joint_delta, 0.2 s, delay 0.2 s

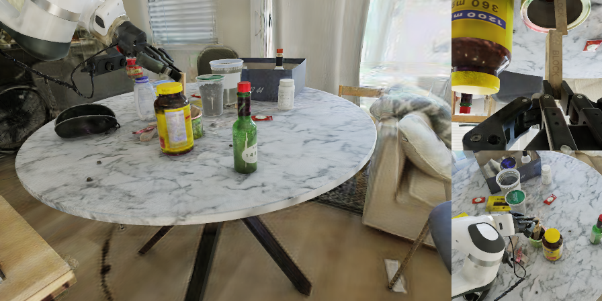R joints 79 49 -81 -145 -21 173 95, 539 -148 163, 34 -72 -61, 90 43 0, 15. Camera 85 -659 280, 70 56 -44, 61 -79 -5

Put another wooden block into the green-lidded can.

R487578535501520524546485
